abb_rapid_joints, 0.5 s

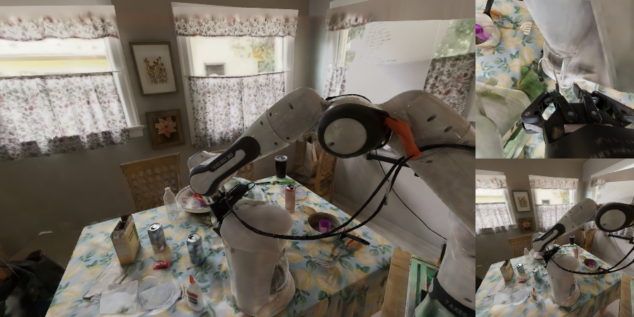R joints 15 44 -5 -83 2 103 1, 589 126 170, -41 -8 -91, -19 98 0, 42. Camera 158 552 722, 63 -68 -36, -75 -66 -7
MoveAbsJ [15.4,44.4,-4.6,-83.0,2.4,102.9,1.0], vmax, fine, tool0;
g_MoveTo 41.6;

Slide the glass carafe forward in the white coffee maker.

MoveAbsJ [15.5,42.3,-4.4,-87.1,2.7,106.1,1.1], vmax, fine, tool0;
g_MoveTo 41.7;
